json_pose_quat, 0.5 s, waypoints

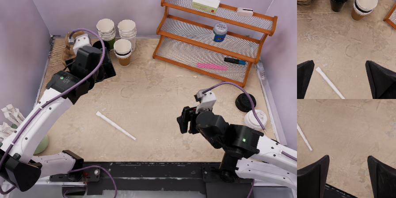R 168 -132 203, 79 37 -49, 31 -93 -20, 61. L 317 201 284, 82 8 -56, 23 -95 19, 86. Camera -181 7 971, 48 0 -88, 1 -100 0
{"right": {"position": [0.168, -0.132, 0.203], "rotation": [0.167, -0.858, -0.090, -0.478], "gripper": 0.061}, "left": {"position": [0.317, 0.201, 0.284], "rotation": [0.032, 0.872, 0.147, 0.466], "gripper": 0.086}}

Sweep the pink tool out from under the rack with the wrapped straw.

{"right": {"position": [0.160, 0.006, 0.130], "rotation": [0.215, -0.805, -0.308, -0.460], "gripper": 0.060}, "left": {"position": [0.345, 0.258, 0.295], "rotation": [-0.017, 0.861, 0.170, 0.479]}}
